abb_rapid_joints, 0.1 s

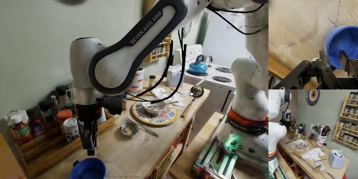R joints 52 24 4 -111 14 136 -7, 327 537 90, -16 13 -98, -76 62 21, 35. Camera 21 661 468, 63 -64 -45, -70 -71 4
MoveAbsJ [51.8,24.3,3.6,-110.5,14.4,136.4,-7.2], vmax, fine, tool0;
g_MoveTo 35.0;

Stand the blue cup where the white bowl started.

MoveAbsJ [52.0,25.4,3.6,-110.3,14.5,137.4,-7.3], vmax, fine, tool0;
g_MoveTo 35.6;
